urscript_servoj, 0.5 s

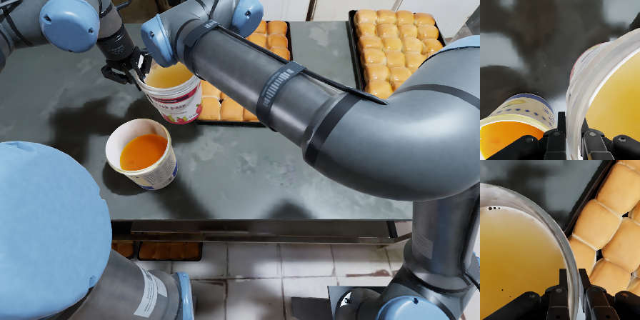R joints -47 -123 -65 -67 91 12, 661 136 246, 19 19 -96, 51 -85 -7, 13. L joints -76 -98 -93 -77 86 -19, 570 286 244, 4 -6 -100, 52 -85 7, 12. Camera 63 -1 753, 47 2 -88, 1 -100 -2
servoj([-0.8150, -2.1385, -1.1317, -1.1690, 1.5845, 0.2070]) # right
rq_move(218) # right
servoj([-1.3296, -1.7122, -1.6318, -1.3446, 1.5056, -0.3236]) # left
rq_move(219) # left

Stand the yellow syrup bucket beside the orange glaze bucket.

servoj([-0.8324, -2.0794, -1.2254, -1.1383, 1.5953, 0.1690]) # right
rq_move(255) # right
servoj([-1.3755, -1.6778, -1.6730, -1.3364, 1.5147, -0.3804]) # left
rq_move(255) # left
